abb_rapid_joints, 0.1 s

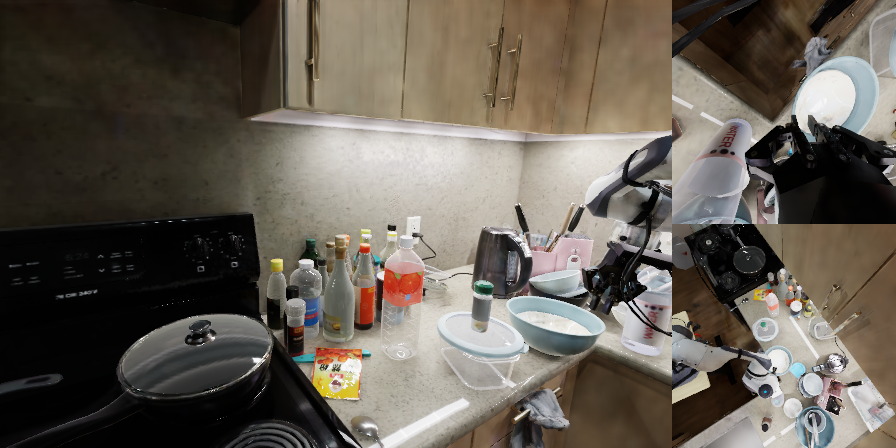R joints -31 51 -16 -72 29 118 -14, 583 -465 131, 12 16 -98, 65 74 20, 25. Camera 172 475 490, 89 -42 -20, -42 -91 2
MoveAbsJ [-30.9,51.5,-16.3,-71.6,29.0,117.8,-13.5], vmax, fine, tool0;
g_MoveTo 25.1;

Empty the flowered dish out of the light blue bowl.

MoveAbsJ [-27.9,45.5,-17.4,-82.8,31.6,125.3,-6.1], vmax, fine, tool0;
g_MoveTo 25.6;
